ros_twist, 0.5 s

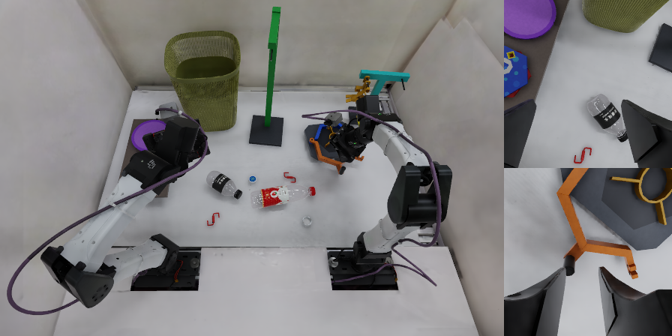R 339 -280 112, 31 26 -91, 74 -67 6, 37. L 271 236 263, 83 18 -53, 29 -95 12, 90. Camera -190 44 943, 50 -1 -87, -1 -100 0

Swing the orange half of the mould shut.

right_twist: {linear: {x: -0.027, y: -0.003, z: -0.003}, angular: {x: 0.02, y: -0.02, z: -0.09}}
right_gripper: {position: 0.036}
left_twist: {linear: {x: 0.000, y: 0.000, z: 0.000}, angular: {x: 0.00, y: 0.00, z: 0.00}}
left_gripper: {position: 0.090}
